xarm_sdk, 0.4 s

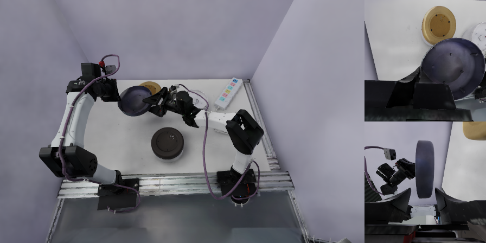R 329 125 253, 47 88 -5, 1 -6 -100, 71. L 380 274 249, 63 -18 -76, -14 -98 11, 3. Camera -135 6 857, 51 -5 -86, -8 -100 2
right.set_servo_cartesian([329.1, 125.1, 252.9, -92.9, -2.3, -27.7])
right.set_gripper_position(694)
left.set_servo_cartesian([380.2, 273.8, 249.3, 171.4, -40.1, -2.6])
left.set_gripper_position(33)

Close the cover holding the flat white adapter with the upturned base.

right.set_servo_cartesian([332.3, 124.3, 248.4, -94.1, -3.0, -28.6])
right.set_gripper_position(686)
left.set_gripper_position(0)
